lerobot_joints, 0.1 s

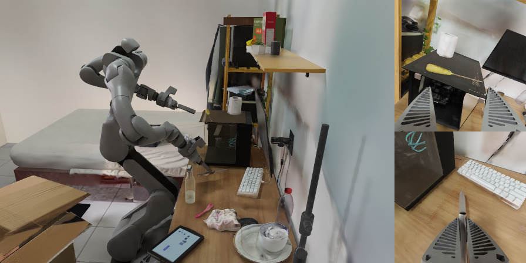R joints -37 -56 -83 -127 75 -23 -49, 420 -14 72, 56 32 -76, 51 -86 1, 15. L joints 158 -18 -7 -165 -19 13 -16, 300 261 327, 93 1 -37, 14 -93 33, 119. Camera 522 -1544 862, -10 93 -34, 99 11 0
{"right_j1.pos": -37.4, "right_j2.pos": -55.6, "right_j3.pos": -82.9, "right_j4.pos": -127.2, "right_j5.pos": 75.0, "right_j6.pos": -23.2, "right_j7.pos": -49.0, "right_grip.pos": 13, "left_j1.pos": 158.4, "left_j2.pos": -18.3, "left_j3.pos": -6.6, "left_j4.pos": -165.4, "left_j5.pos": -19.2, "left_j6.pos": 13.4, "left_j7.pos": -15.5, "left_grip.pos": 99}

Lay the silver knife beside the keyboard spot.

{"right_j1.pos": -42.3, "right_j2.pos": -56.2, "right_j3.pos": -81.8, "right_j4.pos": -130.0, "right_j5.pos": 76.8, "right_j6.pos": -17.0, "right_j7.pos": -58.4, "right_grip.pos": 7, "left_j1.pos": 158.4, "left_j2.pos": -18.3, "left_j3.pos": -6.6, "left_j4.pos": -165.4, "left_j5.pos": -19.2, "left_j6.pos": 13.4, "left_j7.pos": -15.5, "left_grip.pos": 99}
